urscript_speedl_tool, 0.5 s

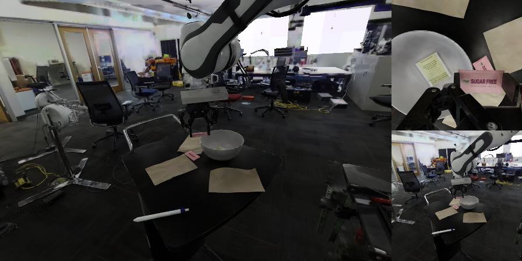R 0 289 599, 2 100 1, -99 2 -14, 60. Camera 401, -2 42 91, 100 5 0

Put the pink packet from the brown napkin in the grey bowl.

speedl(in_tool([-0.041, -0.104, 0.120, 0.00, -0.01, 0.00]), a=5)
rq_move(127)
